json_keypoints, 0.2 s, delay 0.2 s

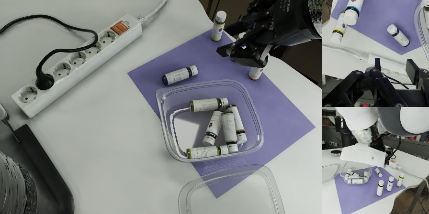R 434 -17 139, 21 -61 -77, 88 45 -12, 44. Camera 756 163 555, -30 -34 -89, -75 66 0
{"arm": {"points": [408.9, 55.7, 230.5, 405.5, -31.9, 142.4, 462.4, -2.7, 134.8]}}

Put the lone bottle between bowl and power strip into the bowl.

{"arm": {"points": [426.9, -5.6, 244.4, 432.5, -63.6, 135.4, 474.6, -22.4, 131.6]}}
